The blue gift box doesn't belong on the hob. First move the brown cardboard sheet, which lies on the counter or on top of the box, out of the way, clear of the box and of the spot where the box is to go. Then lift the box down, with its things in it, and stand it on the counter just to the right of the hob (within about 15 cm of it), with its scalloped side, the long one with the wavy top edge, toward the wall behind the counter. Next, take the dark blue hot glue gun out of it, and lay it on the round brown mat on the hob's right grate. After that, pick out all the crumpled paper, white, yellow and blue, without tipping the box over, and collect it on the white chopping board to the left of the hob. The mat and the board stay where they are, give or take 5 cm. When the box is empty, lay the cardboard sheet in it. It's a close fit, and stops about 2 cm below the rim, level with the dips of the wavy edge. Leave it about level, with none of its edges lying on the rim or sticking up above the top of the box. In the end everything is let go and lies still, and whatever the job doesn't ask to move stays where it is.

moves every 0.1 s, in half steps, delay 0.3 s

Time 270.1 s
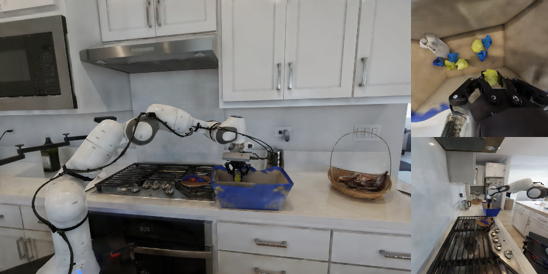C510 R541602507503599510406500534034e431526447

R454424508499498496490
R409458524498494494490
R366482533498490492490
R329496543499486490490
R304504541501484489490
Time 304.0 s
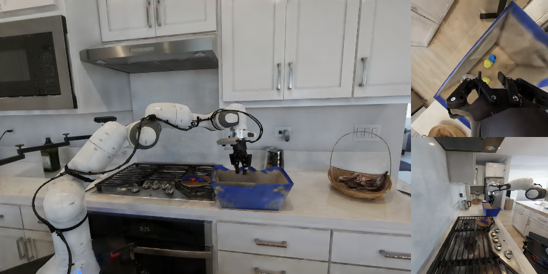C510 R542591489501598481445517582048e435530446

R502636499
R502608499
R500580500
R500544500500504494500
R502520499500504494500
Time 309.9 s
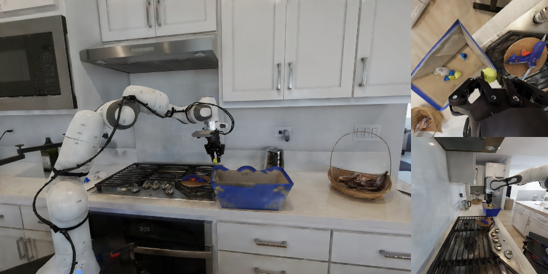C510 R509582518510599495431511572036e412508443

R304514564515470500490
R302516558511468501490
R303520552509468502490
R304520547507468502490
R307520544507468502490
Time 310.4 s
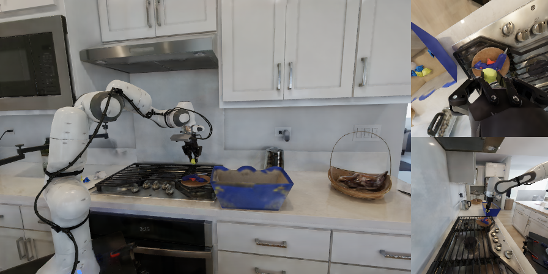C510 R477586536510599505419505559036e398501438

R309520544506468500490
R308520542508468500490
R310520541506468500490
R311518535506468500490
R312516531506468500490
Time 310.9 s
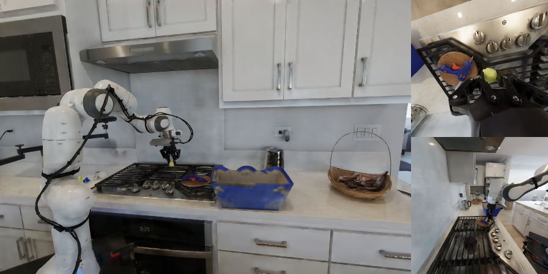C510 R439594549508599509408504538035e389498436

R313514526506466500490
R313514520506466500490
R312512516513470501490
R313510512519474501490
R313510505525476502490
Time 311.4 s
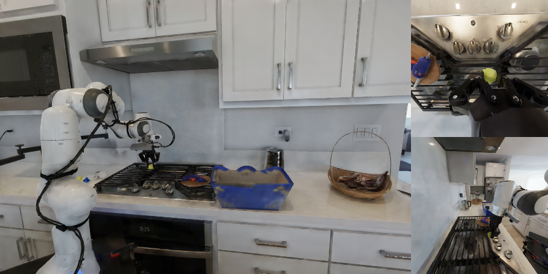C510 R407600556505599512402503520035e383497436

R313508497530478503490
R315504487532480502490
R315502480532480502490
R318500475532480502490
R321500472531480500490
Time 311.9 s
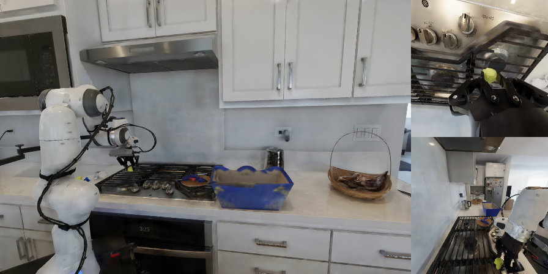C510 R368605562500596527400500501035e377497436

R323500472531480500490
R323500472532480502490
R326502475530480503490
R374504483522486505490
R378504491520488505490
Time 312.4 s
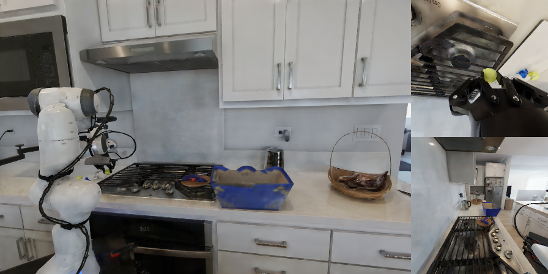C510 R335607559495590543401499489035e372497435

R418498503516492504490
R388496507519488503490
R359498506524484504490
R336506514528482505490
R329516526529482507490
